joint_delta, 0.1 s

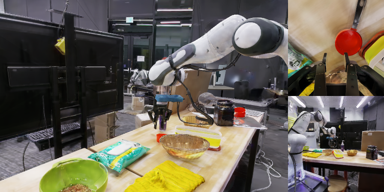R joints -2 29 1 -94 6 119 11, 662 10 93, -7 7 -100, -28 -96 -5, 35. Camera -21 611 420, 80 -58 -18, -58 -81 3

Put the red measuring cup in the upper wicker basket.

R511523494522484506519501
